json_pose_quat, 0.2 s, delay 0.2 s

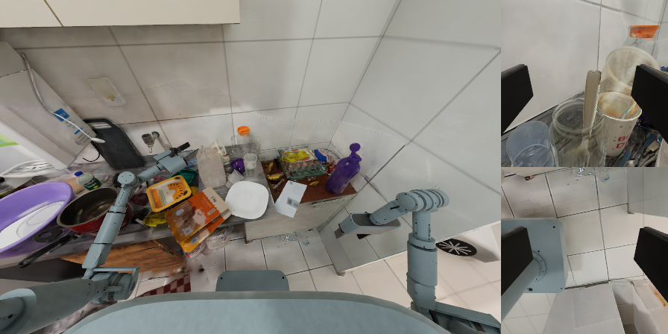R 325 -417 35, 5 1 -100, -2 -100 -1, 88. L 731 325 193, 78 -62 -1, -62 -78 0, 87. Base. Camera 123 1 680, 69 0 -73, -1 -100 -1
{"right": {"position": [0.325, -0.417, 0.035], "rotation": [0.005, -1.000, 0.010, -0.022], "gripper": 0.088}, "left": {"position": [0.731, 0.325, 0.193], "rotation": [0.235, 0.670, -0.233, 0.665], "gripper": 0.087}, "base": [0.000, 0.000, 0.000]}

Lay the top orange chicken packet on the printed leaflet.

{"right": {"position": [0.332, -0.395, 0.023], "rotation": [0.034, -0.999, -0.004, -0.042]}, "left": {"position": [0.731, 0.324, 0.193], "gripper": 0.088}}
